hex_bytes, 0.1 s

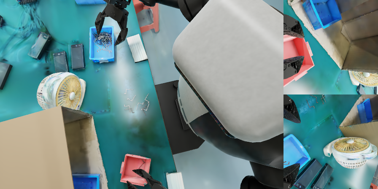R -167 685 399, -45 68 -58, -82 -6 56, 92. L -45 762 -212, -76 54 35, 49 14 86, 43. Camera 872, 0 98 20, 100 0 0

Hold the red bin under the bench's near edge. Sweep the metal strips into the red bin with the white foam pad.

75A7ED7DB8617CB76E0007E681B7D676781A8AC8BA
